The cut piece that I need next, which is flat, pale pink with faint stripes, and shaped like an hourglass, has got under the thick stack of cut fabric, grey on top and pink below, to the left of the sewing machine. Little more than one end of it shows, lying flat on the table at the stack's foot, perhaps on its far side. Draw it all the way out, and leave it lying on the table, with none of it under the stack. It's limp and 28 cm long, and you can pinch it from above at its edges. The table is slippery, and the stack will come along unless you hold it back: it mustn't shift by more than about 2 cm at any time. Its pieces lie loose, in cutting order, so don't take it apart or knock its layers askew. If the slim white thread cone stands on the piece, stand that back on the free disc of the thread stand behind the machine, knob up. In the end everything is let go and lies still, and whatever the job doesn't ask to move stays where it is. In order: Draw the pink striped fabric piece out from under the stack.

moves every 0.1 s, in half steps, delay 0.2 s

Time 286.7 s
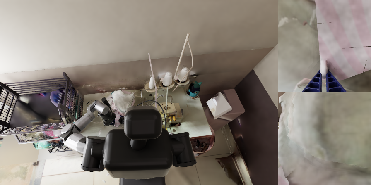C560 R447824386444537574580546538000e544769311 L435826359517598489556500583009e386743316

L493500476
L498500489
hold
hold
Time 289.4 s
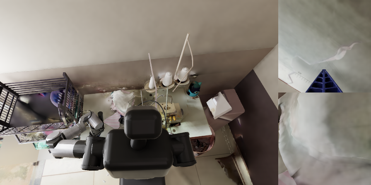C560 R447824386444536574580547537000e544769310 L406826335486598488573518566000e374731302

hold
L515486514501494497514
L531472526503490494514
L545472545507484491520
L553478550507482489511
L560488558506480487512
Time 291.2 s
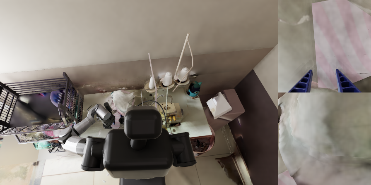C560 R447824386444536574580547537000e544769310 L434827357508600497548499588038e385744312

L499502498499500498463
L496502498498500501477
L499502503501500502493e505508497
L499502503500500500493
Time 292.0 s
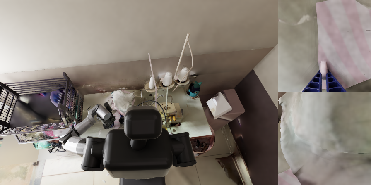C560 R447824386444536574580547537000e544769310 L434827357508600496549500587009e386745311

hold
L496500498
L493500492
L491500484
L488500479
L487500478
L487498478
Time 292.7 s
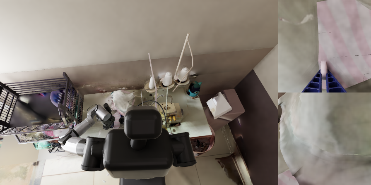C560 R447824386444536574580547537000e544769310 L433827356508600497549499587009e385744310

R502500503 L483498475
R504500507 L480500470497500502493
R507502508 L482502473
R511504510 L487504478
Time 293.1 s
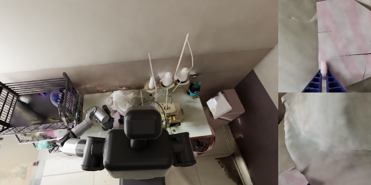C560 R446824385442536573579548538000e543769310 L432826353509600499549497587009e383743307

R514504512 L488506479495500503493
R514504512 L487506482495500503493
R514504512 L487506482495500503493
R514504512 L487506482495498503493
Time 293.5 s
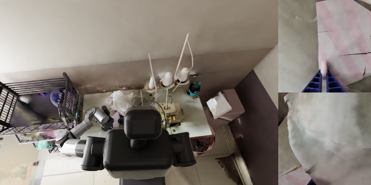C560 R445824385442536573579548539000e543769310 L432826352509600499550496587009e382743306

R514504512 L487506482495498503493
R514504512 L487504482492498502493
R514504512 L487504482492500502493
R514504512501504497500 L485506483493500504493
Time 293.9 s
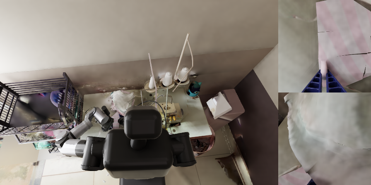C560 R445824385442536573579548539000e543769310 L432826352510600499549496587009e382743306

R514504512501504497500 L485506483495498503493
R514504512502504496500 L487506482495498503493
R514504512502504496500 L487506482493500504493
R516504511 L487504482493500504493
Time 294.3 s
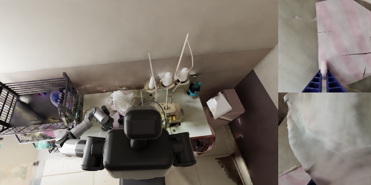C560 R445824385442536573579548539000e543769310 L432826352510599499549496587009e382742306

R516506511 L487504482493500504493
R516506511 L487506482495498503493
R516506511 L487506482495498503493
R516506511 L487506482495498503493
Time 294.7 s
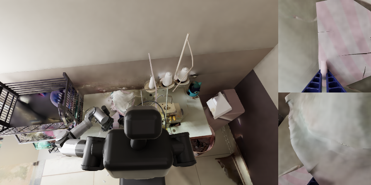C560 R445823385442536573579548539000e543769310 L432826352510600499550496587009e382742306

R515504514 L487504482493500504493
R515504514 L488504484493500504493
R515504514 L488506484493500504493
R515504514 L488506484495498503493
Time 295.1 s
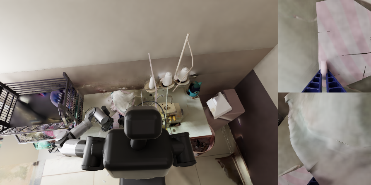C560 R445824384442536573579548539000e543769310 L432826352510600499550496587009e382742306

R515504514 L488506484495498503493
R515504514 L488506484495500503493
R515504514 L488506484495500503493
R515504514 L488506484495500503493
R515504514 L488506484495498503493
R515504514 L488506484495498503493
R515504514 L492506491495500503493
R515504514 L497506499495500503493
R515500514 L500504504495500503493
R514496512e511494523 L501502506
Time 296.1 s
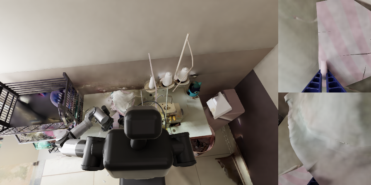C560 R445824385443536573579548538000e544769311 L432826353509600498549497587009e382743307

R508490509e512492528
R504486507 L496502498
R500490504 L494502490
R502496503 L492502486
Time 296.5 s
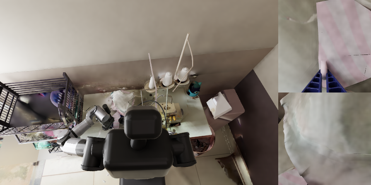C560 R447823386444537574580547537000e545768313 L432826354509600497550498587009e383744308

L489504481
R503500505e503494521 L487504478
R504500507e504492523 L484502477
R502500503 L487500482
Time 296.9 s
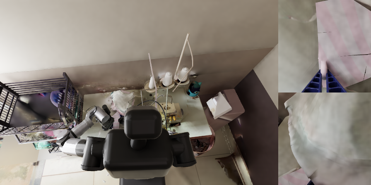C560 R447822386444536574580547537000e545768314 L432827352509600497550498587009e383743307

R496500498 L496498493
R496500498
hold
hold
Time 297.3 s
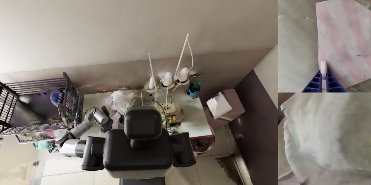C560 R447822387444536575580546537000e546767316 L430827350508600496550500587009e382742305

hold
hold
hold
hold
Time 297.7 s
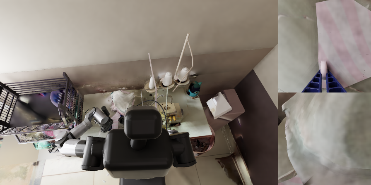C560 R447822386444536575580546538000e546767316 L430827350508600496550500587009e382742305

R501500502500502500500 L494500494
R500500504501504502500 L490500487499502503493
R496500505504506502500 L486500480
R496502505504506502500 L484500477499504505493
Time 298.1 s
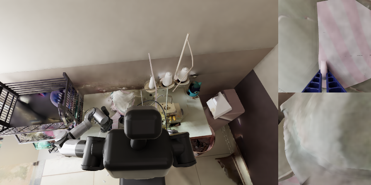C560 R447822387445536575580547537000e545767316 L429827349508600496550499587009e381742305

R499502505502504503500e491496508 L483502475499504505493
R500502504502504503500e494494513 L485502474498504504493
R503500505 L488504479
R502502503 L496502489
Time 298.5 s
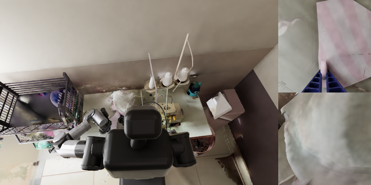C560 R446822388446532578580548535000e543767316 L426826345505600496551501586009e379740303

R502500503 L500502493
R502500503 L500502496
L500504496
L499504494
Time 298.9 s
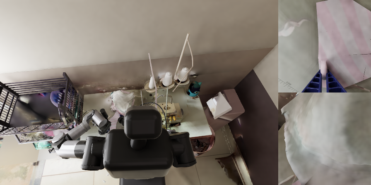C560 R446822388446532578580548535000e542767316 L425826345504600496552502586009e379740302

L500502496
L500502496
hold
hold
hold
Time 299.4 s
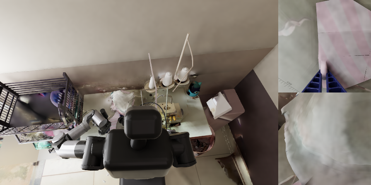C560 R446822388447532578581548535000e542767317 L425826344504600495552502585009e379740302

hold
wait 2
R503498498 L490500492501504502493
R504494495500502500500 L480498486499506503493
R506494494503502501500 L474498480498510504493
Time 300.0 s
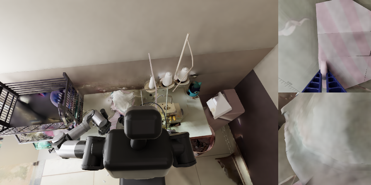C560 R446822388447532578581548535000e543767316 L425826344504600495553502585009e378739301

R504494491 L473496481498510504493
R503496489500500500500 L464496479498512504493
R500496488e506496510 L459498478496514505493
R496500489e504494514 L452498477497516506493
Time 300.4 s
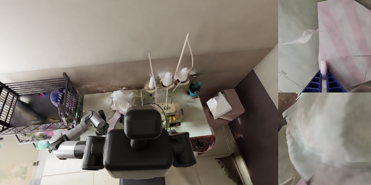C560 R448820388449531580582547534000e544767316 L418826339500600493560506580009e376735300

R493498492 L449498477497516506493
R493500492 L448500475497516506493
R496500493 L451500476498516508493
R496500493 L449500477498514508493
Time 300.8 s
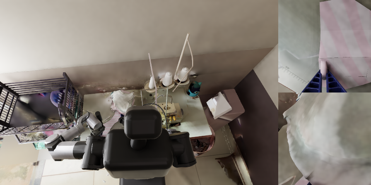C560 R449820388449531580582547534000e544767318 L407826335494599491568511572009e373729297

R497500495 L451500476497514506493
Re499494514 L450500478498512508493
Re498494517 L447500478498512508493
L454500481499512505493
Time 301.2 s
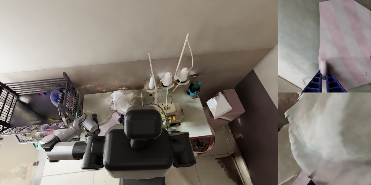C560 R448821387448532580581548534000e544767318 L396826330487599490575517564009e370724294

L458500483500508504493e495484480
L470500488500506504493e497492483
L478498499
L491498505
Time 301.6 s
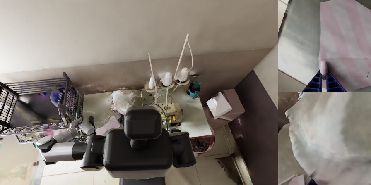C560 R448820387448531580581547535000e544766319 L388826325482598489578521559009e369720292

L498498508
L502498511
L502498511
L502498511
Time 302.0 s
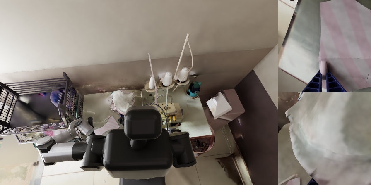C560 R448820387448531580581547535000e544766320 L387826324482598489579521558009e369719291

L502498511
L501498509
L500498504
hold
hold
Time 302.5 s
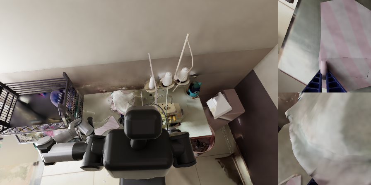C560 R448820387448531580581547535000e544766320 L387826325482598490578521558009e369719291

hold
hold
R499498494 L500500500500500500519
R497498488502498499500 L500500500500500500519
R499496479504494495500 L500492500500500500514
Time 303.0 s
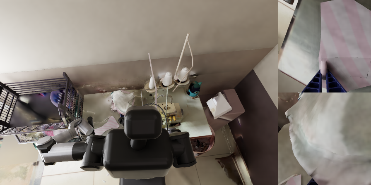C560 R448820387448531580581547534000e545766320 L387826325482598490578520558012e368718291

R501496474507490491500 L500482500
R503492470508488490500 L505464504
R504490467508488490500 L511450507
R507492473508490490500 L517446513
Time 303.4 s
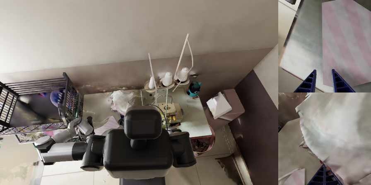C560 R448818382445530578581541542000e547766320 L387822325482598490578520559026e368715291

R506492475507490491500 L520446518
R506494483506492494500 L528448523501502502514
R503496489504494495500 L532448527501502502514
R501498495 L539450530500502500519
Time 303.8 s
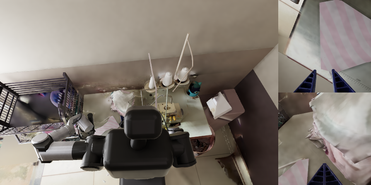C560 R449817378442529576580534549000e551766320 L390812328482598490578521559029e367711294

L538450533502502499512
L522472522502502499506
L506490510
hold
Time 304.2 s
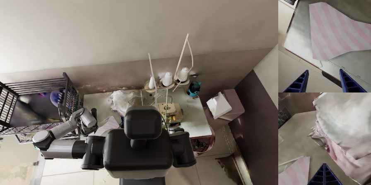C560 R450817377441529575580533551000e552765320 L397803333481598490579521558049e368711298

hold
hold
hold
hold
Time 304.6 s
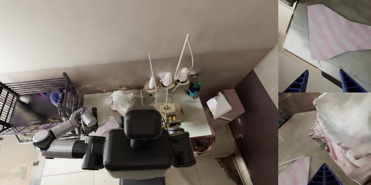C560 R450817377441529575580532551000e552765320 L398802334481598490579521558050e368711298

hold
hold
hold
hold
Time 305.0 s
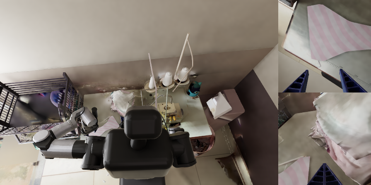C560 R450817377441529575580532551000e552765320 L398802334481598490579521558050e368711299

hold
hold
hold
hold
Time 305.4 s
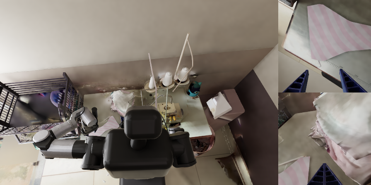C560 R450817377441529575580532551000e552765320 L398802334481598490579521558050e368711299

done
